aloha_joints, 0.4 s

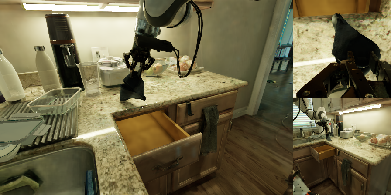R joints 50 32 -25 -85 17 135 33, 684 387 153, 30 14 -94, 19 96 21, 29. Camera 149 697 312, 76 -51 -40, -57 -82 -4
[0.867, 0.565, -0.439, -1.486, 0.295, 2.348, 0.584, 0.33]

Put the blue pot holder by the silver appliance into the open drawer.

[0.977, 0.407, -0.434, -1.738, 0.236, 2.440, 0.609, 0.00]
